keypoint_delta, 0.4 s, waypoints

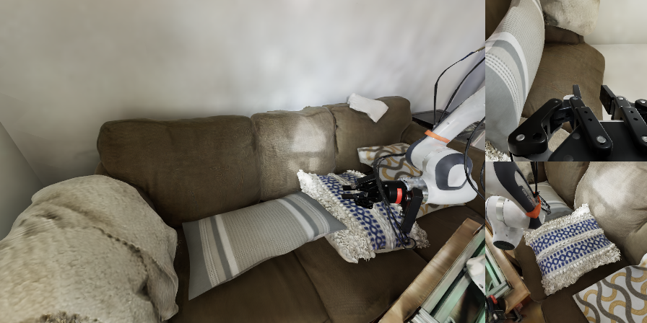R 382 457 497, -97 22 14, -21 -97 9, 33. Camera 937, 3 57 82, 100 -6 0

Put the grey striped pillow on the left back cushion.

R564542477585619452488556481
